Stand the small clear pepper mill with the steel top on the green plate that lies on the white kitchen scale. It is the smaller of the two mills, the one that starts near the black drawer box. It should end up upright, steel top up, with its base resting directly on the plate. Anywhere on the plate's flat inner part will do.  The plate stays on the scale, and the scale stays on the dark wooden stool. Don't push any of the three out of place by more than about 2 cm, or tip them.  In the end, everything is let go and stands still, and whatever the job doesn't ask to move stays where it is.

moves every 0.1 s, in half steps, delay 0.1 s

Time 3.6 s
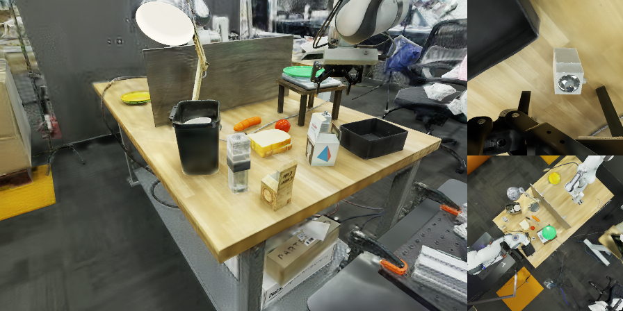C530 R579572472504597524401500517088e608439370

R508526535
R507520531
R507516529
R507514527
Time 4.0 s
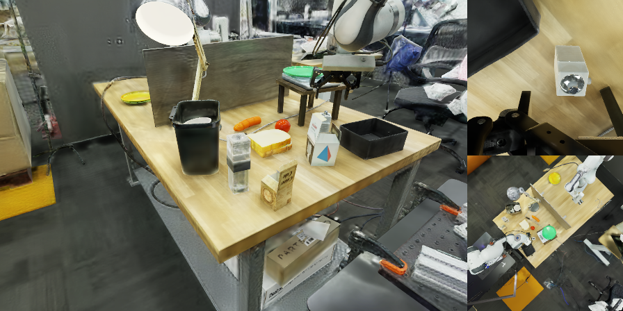C530 R580577475504597524402500517088e608442375

R507514527
R507514527
R506510523
R504506522
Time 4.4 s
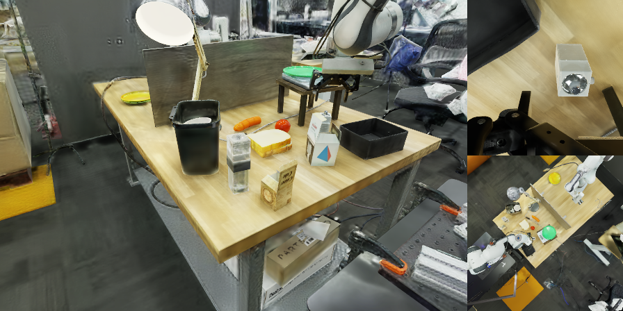C530 R580579477504597524402500517088e607444377

R503500518
R503498516
R504496513
R504496513
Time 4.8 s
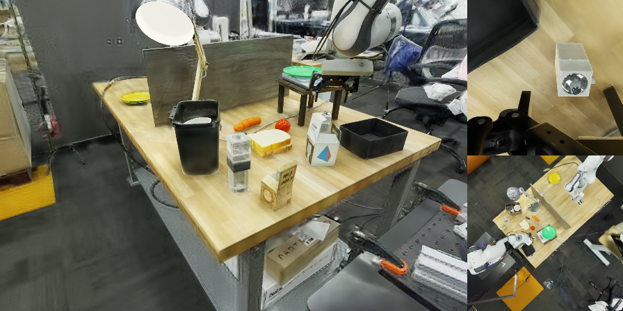C530 R580580478504597524402500517088e607445378

R504498512
R501500508
R501500504
hold
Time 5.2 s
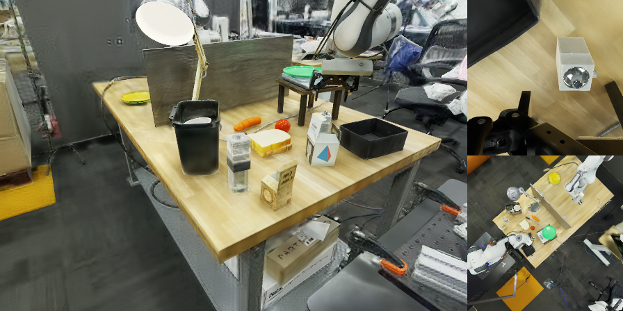C530 R581580479504597525402500518088e607445378

hold
hold
R498526502500500500475
R497550507500500500475
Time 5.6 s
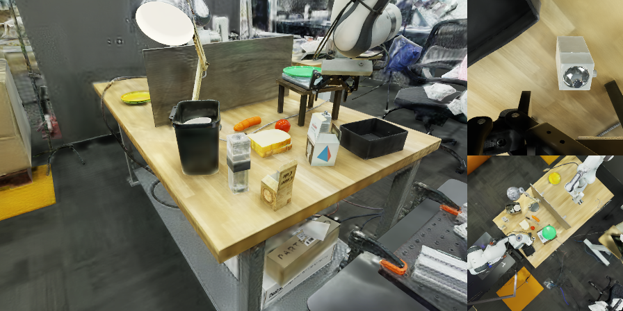C530 R581580479504597525402500518086e607445379

R495550507500500500479
R495556509500500498489
R494552511
R496546513
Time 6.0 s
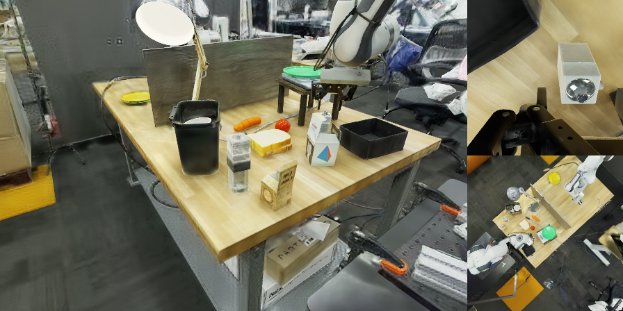C530 R581587480504597525402500518063e606449382

R496540513
R496530511
R497524509
R497520507
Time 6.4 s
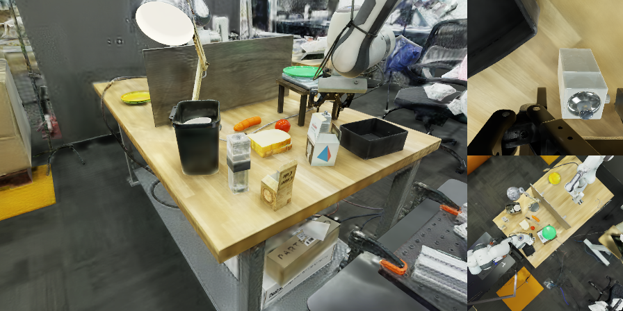C530 R581593481505597525402500518063e605453386

R497518507
R497518507
R497518507
R499518504
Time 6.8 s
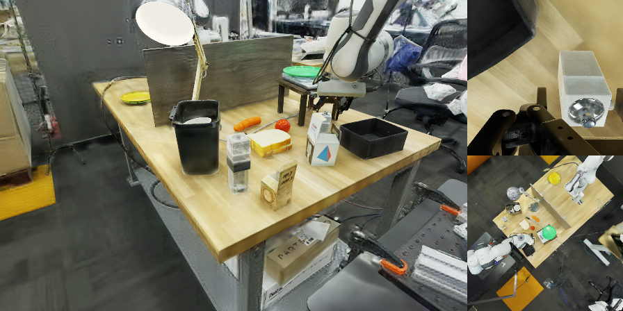C530 R581596482505597525402500518063e604455388

R499512504
R498506502
R496502503
hold
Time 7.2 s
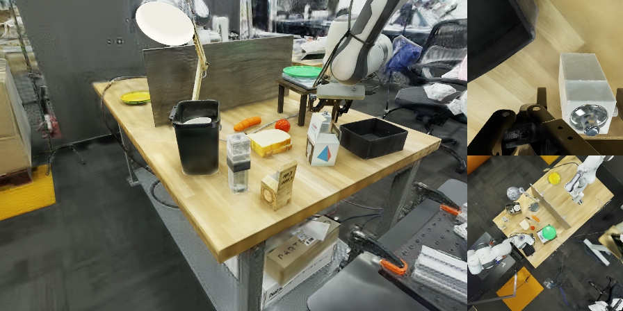C530 R581598482505597525402500518063e604456389

hold
hold
hold
hold
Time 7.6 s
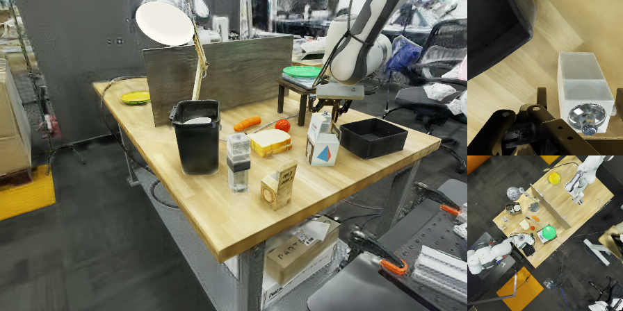C530 R581598482505597525402500518063e603456389

hold
hold
hold
R502500500500500502460
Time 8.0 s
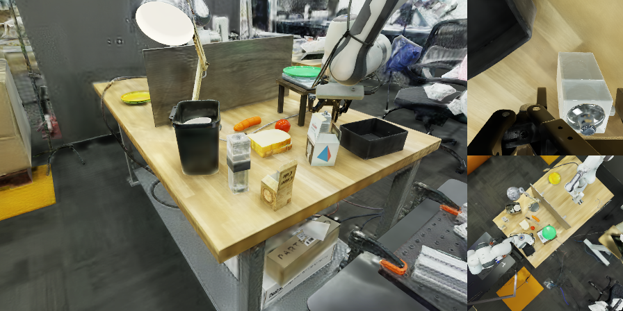C530 R581598482505597525402500518063e603456389

R500500500500500502460
R500500500500500502460
R502500498500500500460
R502500498500500500460
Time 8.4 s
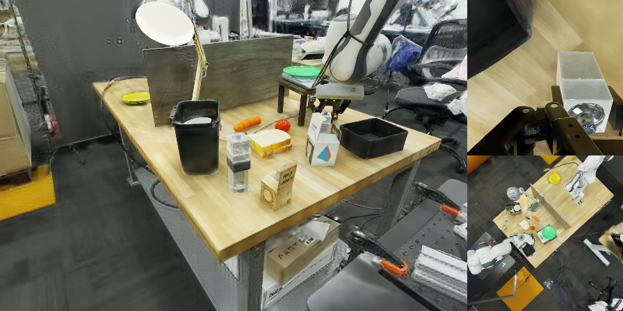C530 R581598483505597526402500518039e603456389

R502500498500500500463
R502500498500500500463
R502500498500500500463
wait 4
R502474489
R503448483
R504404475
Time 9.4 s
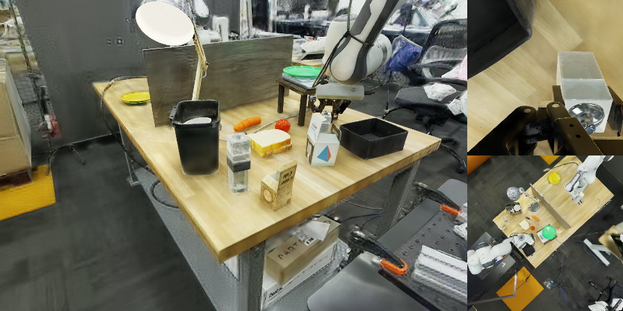C530 R581598483505597526402500518037e603455388

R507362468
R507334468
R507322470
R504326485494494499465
